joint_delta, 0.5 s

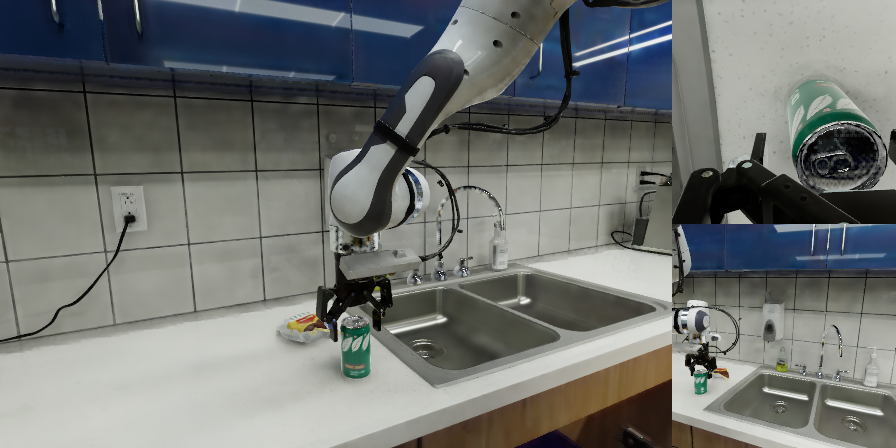R joints 9 15 12 -130 -6 145 22, 506 194 75, 1 0 -100, -2 100 0, 88. Camera -46 459 373, 91 -38 -13, -39 -92 -3

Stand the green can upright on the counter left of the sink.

R497411507529540376472500
